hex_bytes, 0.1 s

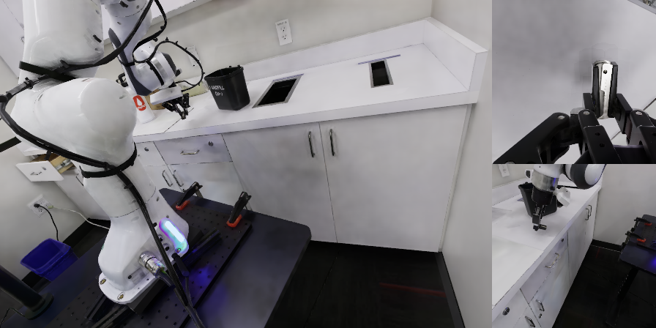R -407 304 1100, -1 94 34, -100 -1 -1, 26. Camera 356, -16 51 84, 96 29 0

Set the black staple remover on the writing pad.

7928928247FD7FA7F0FFE
